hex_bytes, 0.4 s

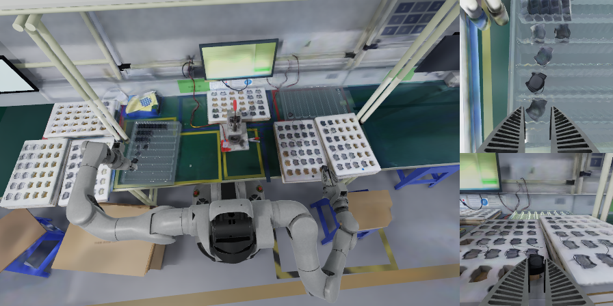R 528 1218 512, -2 29 96, 100 -1 3, 25. L -575 1231 544, 1 98 21, 100 -1 -2, 42. Camera 1290, -1 89 46, 100 1 0

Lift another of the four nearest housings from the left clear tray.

803801802800800800D5E8077FE7FC800800800A62
